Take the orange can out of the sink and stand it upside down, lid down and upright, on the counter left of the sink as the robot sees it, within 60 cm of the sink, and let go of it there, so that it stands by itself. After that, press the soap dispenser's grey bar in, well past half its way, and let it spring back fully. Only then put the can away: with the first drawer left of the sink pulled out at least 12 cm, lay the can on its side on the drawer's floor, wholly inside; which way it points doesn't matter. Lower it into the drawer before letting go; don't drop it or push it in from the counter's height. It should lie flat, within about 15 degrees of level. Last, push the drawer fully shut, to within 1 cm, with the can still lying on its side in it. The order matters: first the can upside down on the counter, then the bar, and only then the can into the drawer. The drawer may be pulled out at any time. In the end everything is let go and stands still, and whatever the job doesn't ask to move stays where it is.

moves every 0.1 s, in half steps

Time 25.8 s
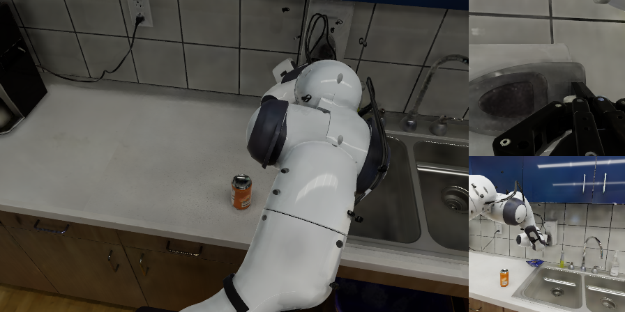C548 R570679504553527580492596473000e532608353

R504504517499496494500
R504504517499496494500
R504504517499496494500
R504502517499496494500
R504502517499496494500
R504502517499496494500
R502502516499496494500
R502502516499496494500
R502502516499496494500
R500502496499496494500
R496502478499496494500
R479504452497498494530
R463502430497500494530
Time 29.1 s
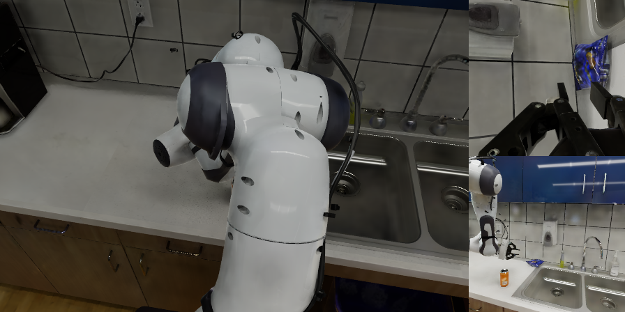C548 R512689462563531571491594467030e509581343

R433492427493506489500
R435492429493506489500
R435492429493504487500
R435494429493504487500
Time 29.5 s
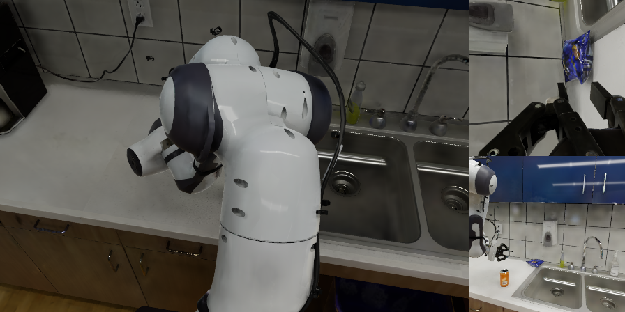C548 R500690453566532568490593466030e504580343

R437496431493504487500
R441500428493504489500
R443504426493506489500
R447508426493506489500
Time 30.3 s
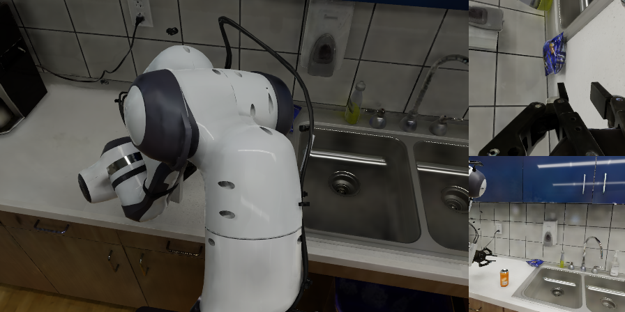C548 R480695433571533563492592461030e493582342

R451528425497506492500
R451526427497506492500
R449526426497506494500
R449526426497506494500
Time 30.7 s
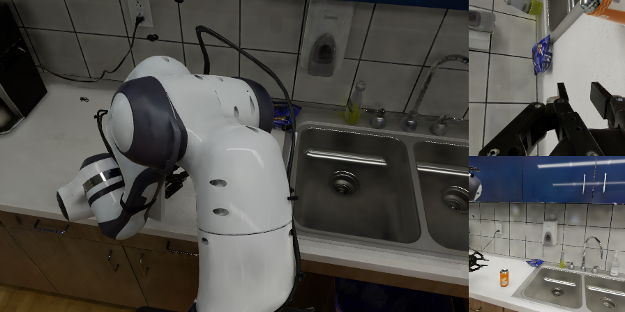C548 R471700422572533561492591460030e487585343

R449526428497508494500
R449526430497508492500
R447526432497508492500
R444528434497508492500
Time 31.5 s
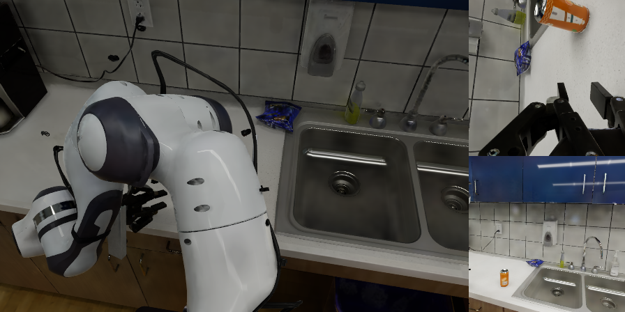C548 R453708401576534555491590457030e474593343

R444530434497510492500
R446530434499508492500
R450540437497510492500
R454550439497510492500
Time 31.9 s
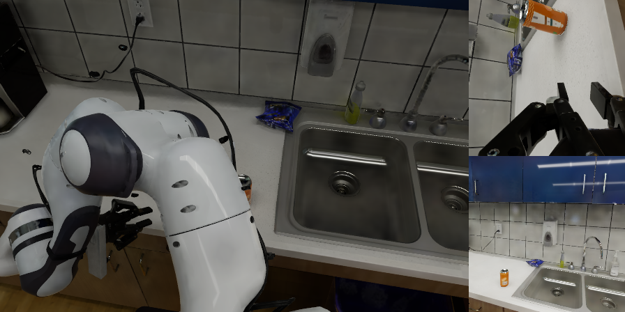C548 R444713391578534553491589456030e467600343

R463552448497510494500
R473564453497510494500
R482574458497510492500
R488578463499510492500
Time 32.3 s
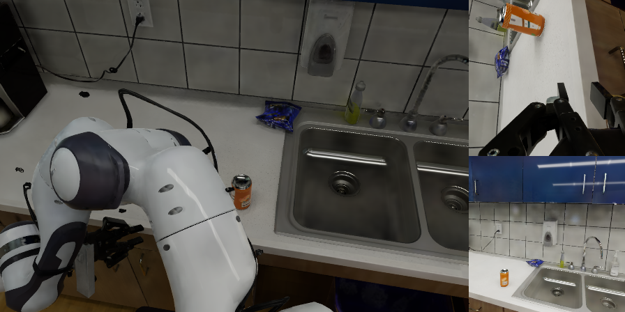C548 R439723383580535549490588454030e461609343

R495586471499510490500
R498590476499510490500
R502584482499508490500
R508586497501508492500
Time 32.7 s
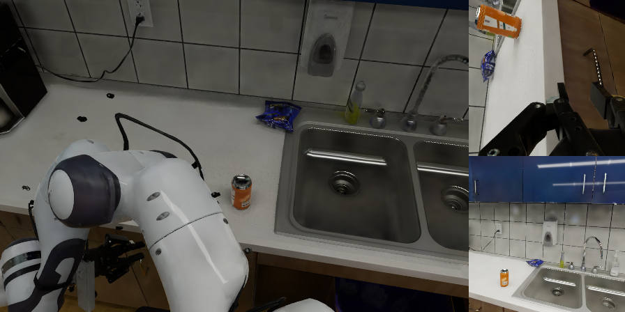C548 R439736379582534546490588453030e457620343

R515586510501506492500
R516584520501504494500
R523582530
R524576537
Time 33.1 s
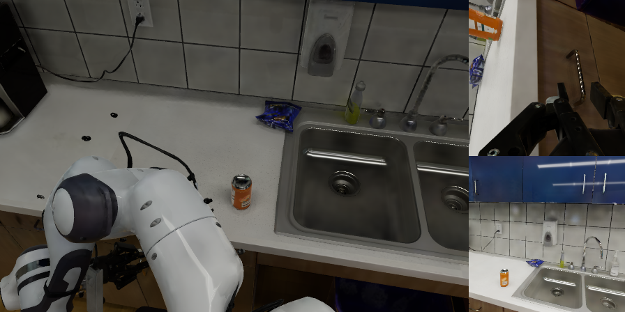C548 R442748380584533543489588453030e455630342

R522566538
R518556536500496496500
R509538529500494496500
R509528527500494496500
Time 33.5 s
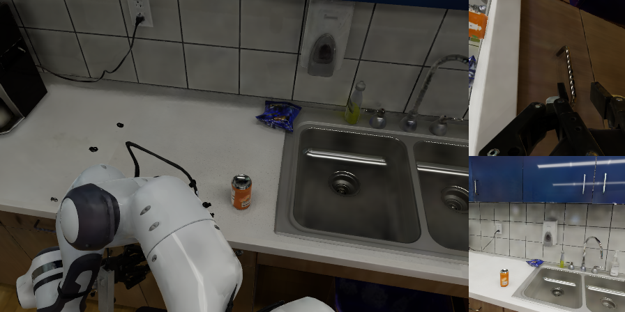C548 R446756383584533542489588454030e456636343

R511520525498494496500
R513516525498494496500
R514516524498492496500
R514516524498492496500e494504495
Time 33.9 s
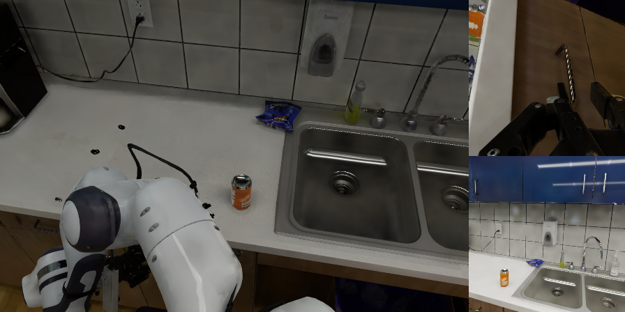C548 R448758385584533543489588455030e456637343

R516516522496494496500e494504495
R516514522496494496500
R512510517496494496500
R507506513496494496500
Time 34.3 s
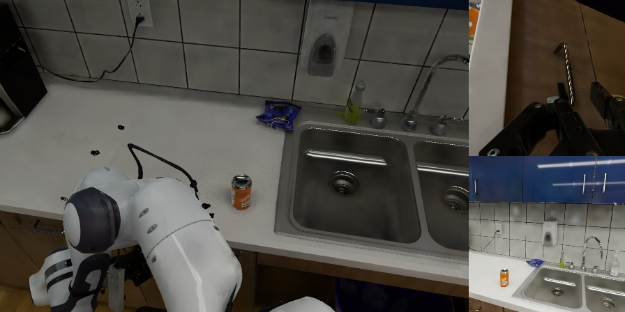C548 R450760387584533543489588455030e457638343

R503502508496494496500
R501500506496494496500
R501500506496494496500
R501500506497494494500
R501500506497494494500
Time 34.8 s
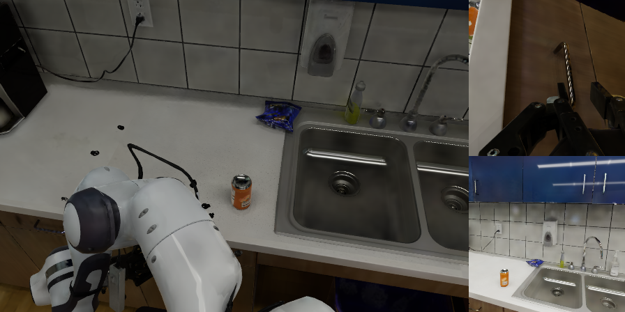C548 R451760388584533544489588454030e456638343

R501500506496496496500
R499500506
R498500504
hold
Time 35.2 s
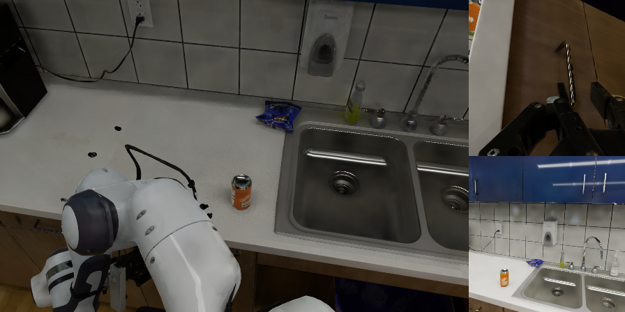C548 R451760388584532545491588453030e456638343

hold
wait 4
R516506506
R529510513
R546518523
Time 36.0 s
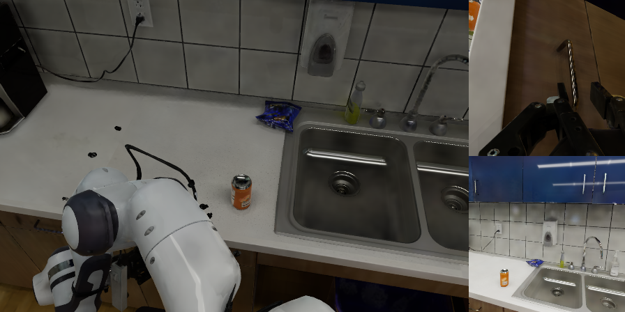C548 R452761390584531545492588453030e456638343

R559522528
R548520521500500500470
R533514509500498502470
R516508500500498502473
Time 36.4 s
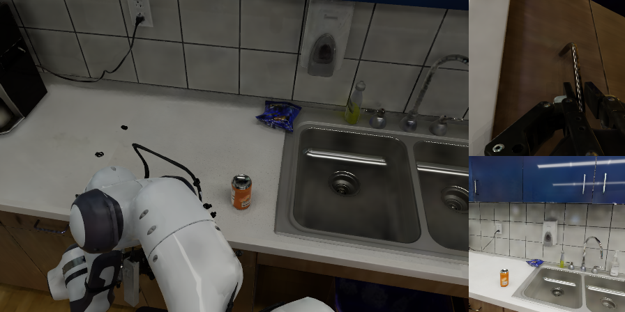C548 R458763393584531544492588454012e458639344

R505502494500498502483
R503496494500498502492
R503496494500498502492e496488500
R500498478494498503492e498478502
R496498459488498503492
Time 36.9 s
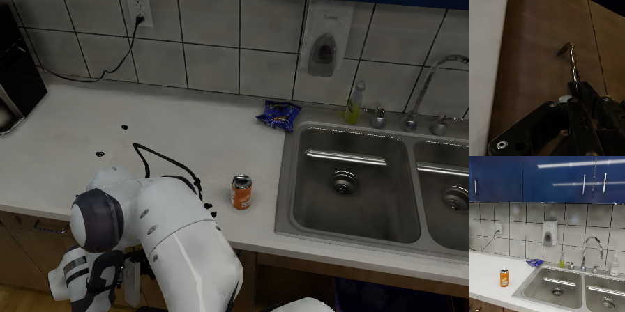C548 R458764393584532544492588453008e459639345

R491498431479498504492
R488498404471500505492
R488498404471502505492
R485498394469504507492
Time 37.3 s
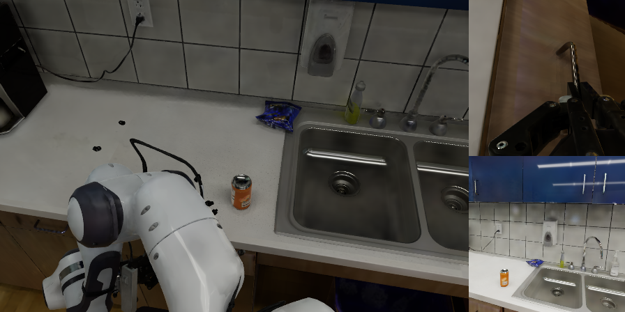C548 R457764384583536543491584446008e459635345

R485498390467504507492
R486498398467504505492
R487498394465504505492
R485498390465502505492
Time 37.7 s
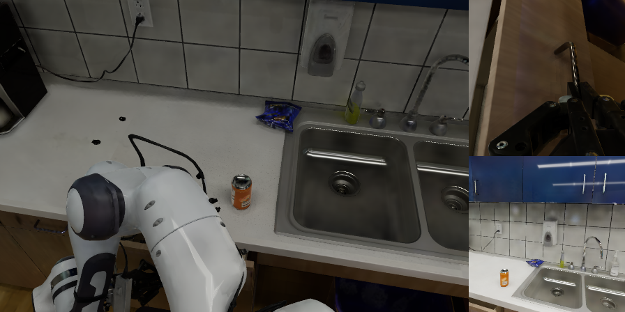C548 R455764372582543539489577437008e459632345

R488498400467502505492
R487498394467504505492
R485498390467504505492
R489498408474504503492
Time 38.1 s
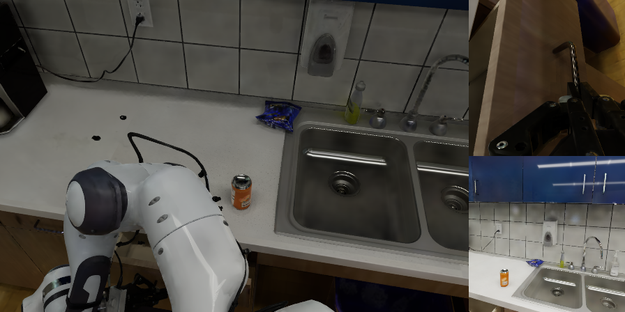C548 R452764360581548534488570429008e459630345

R491498427480504502492
R496498443484504502492
R498498462488504501516
R501498472490504501516
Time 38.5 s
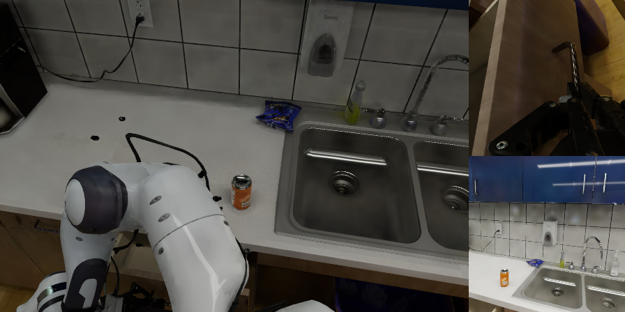C548 R451764354580550532488566426013e459629345

R502498476492504501515
R502494484494504499506
R474472481494506499500
R446452476494506499500
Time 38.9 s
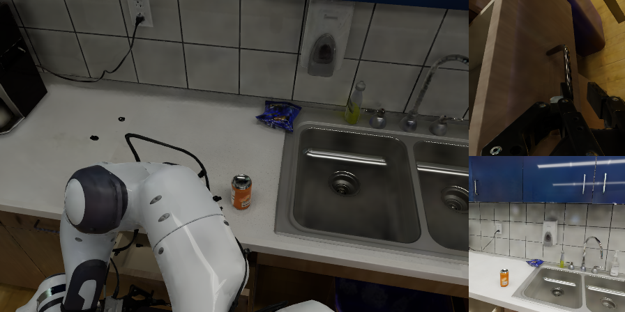C548 R450764351580551531487565425023e459628345

R428424479492506501500
R421404488490504499500
R435380511488502499500
R451366529484500498500
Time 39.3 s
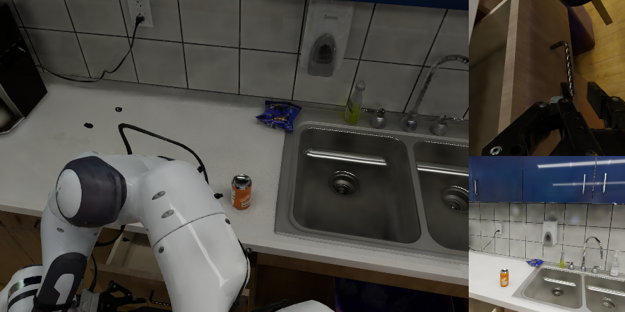C548 R439752349579555527485560421023e459621344

R464358539480502498500
R474354542478502500500
R493360550478502500540e548396499
R511368553478502500540e555400498
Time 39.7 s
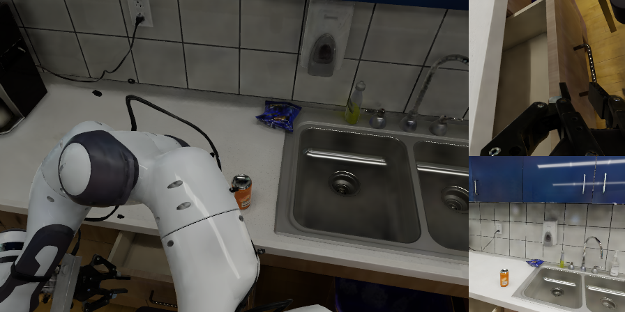C548 R432733356578559521484551415031e464609345

R537382566478500500540
R557394576478500500540
R574404584478500500540
R584410587476502502533
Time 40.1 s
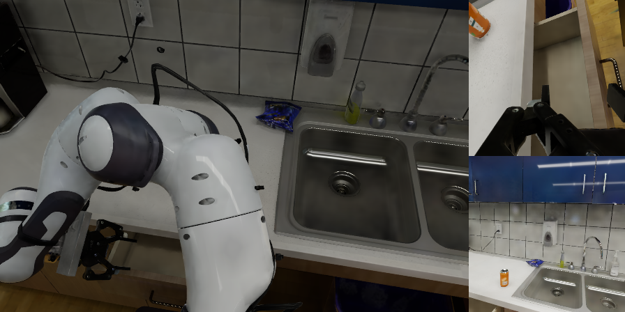C548 R439718369578561515484542410066e474598346

R584414587476502504524
R580416587476502504515
R573428576478500504506
R564442567481500504500
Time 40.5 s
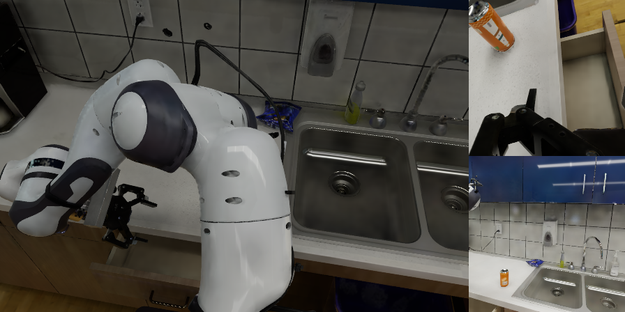C548 R452708383577563507483531406086e486590346

R555454556483500504500
R553468552483500504500
R557476554483500506500
R556480558483500506500
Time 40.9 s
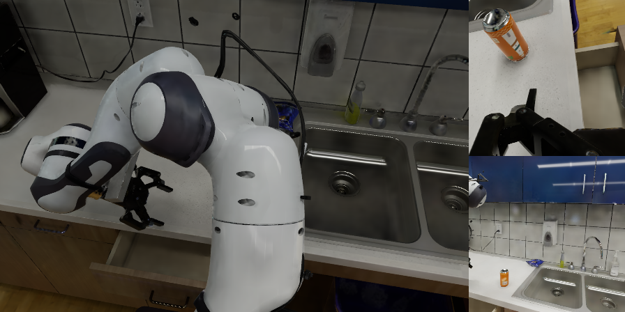C548 R461704392577564502483523404086e493587346

R562484565483502506500
R563486571485502505500
R563490573485500505500
R563490575485500505500
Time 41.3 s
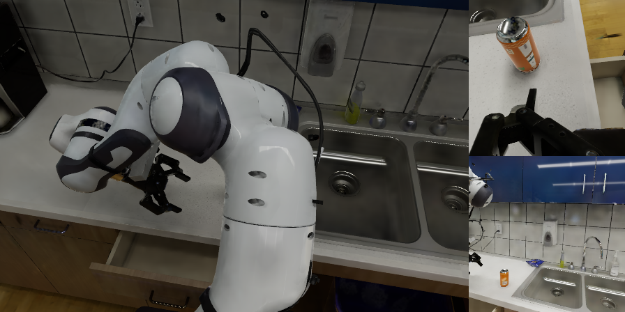C548 R472703400575566495482514403086e499587347

R563492577487500505500
R563492577487500505500
R557496574488498503500
R549500567490498503500
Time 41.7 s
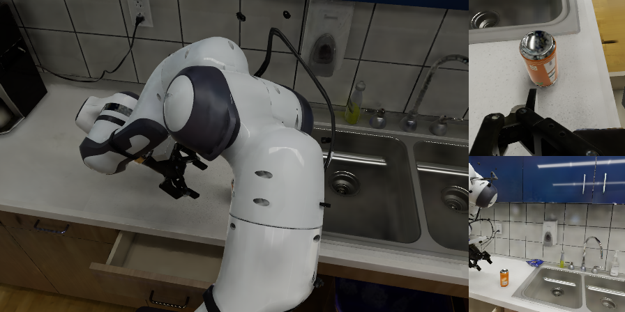C548 R482701409574566491482507402086e503588348

R538504560490500503500
R529506551492500503500
R524508545494500503500e499522512
R520506538
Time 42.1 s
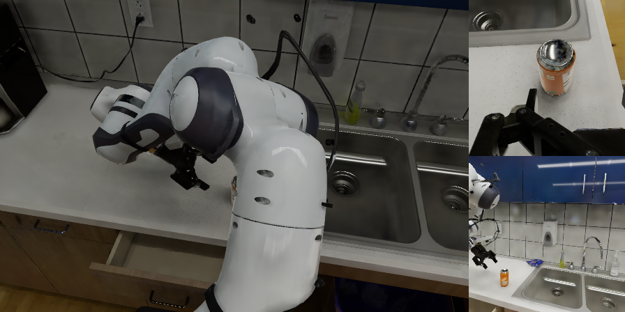C548 R488701415574567489482503402086e505589349

R513506531
R509504529496500502500
R507504527
R509506529
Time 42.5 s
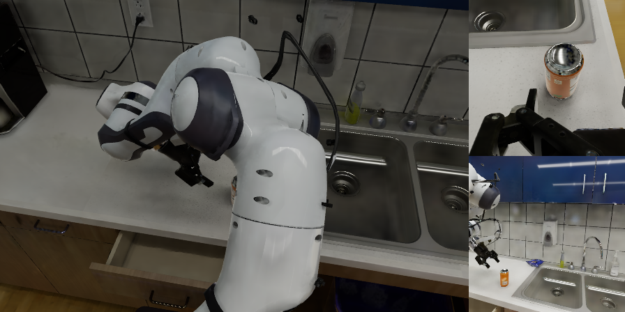C548 R490701417574567488483501401086e505589349

R511506529496502502500
R511506527
R508506525
R504506519
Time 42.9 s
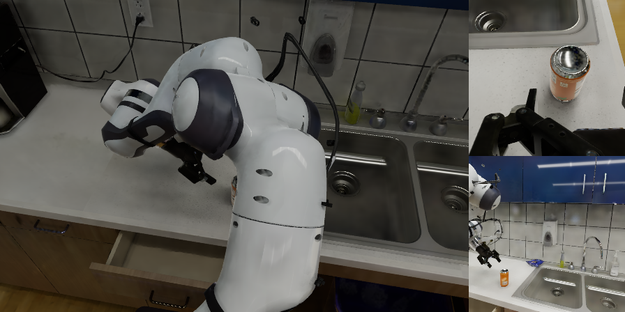C548 R491701419573567487483500402086e505590349

R500506516
R501504514
R501504514
R501504514
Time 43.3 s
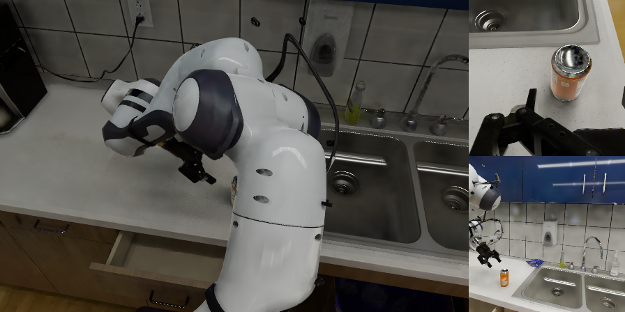C548 R491701419573567487483500402086e505591350

R501504512
R501502508
R500500504
hold
